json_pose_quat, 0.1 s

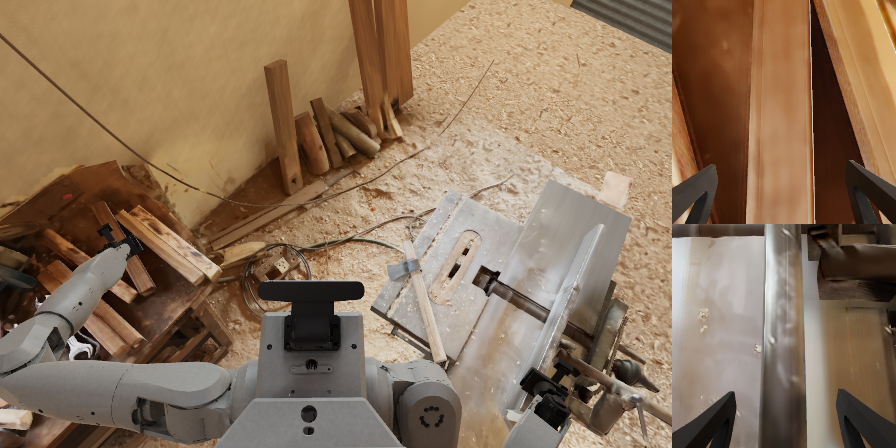R 97 -678 134, 51 -38 -77, -60 -80 -1, 62. L 555 690 101, 46 35 -82, 60 -80 -1, 79. Camera -95 -22 1397, 50 -3 -86, -2 -100 3
{"right": {"position": [0.097, -0.678, 0.134], "rotation": [0.105, 0.892, -0.299, 0.323], "gripper": 0.062}, "left": {"position": [0.555, 0.690, 0.101], "rotation": [0.099, -0.905, -0.299, -0.286], "gripper": 0.079}}

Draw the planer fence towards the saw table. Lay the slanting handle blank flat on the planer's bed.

{"right": {"position": [0.097, -0.681, 0.121], "rotation": [0.110, 0.890, -0.300, 0.326], "gripper": 0.061}, "left": {"position": [0.556, 0.691, 0.076], "rotation": [0.094, -0.911, -0.300, -0.266], "gripper": 0.075}}
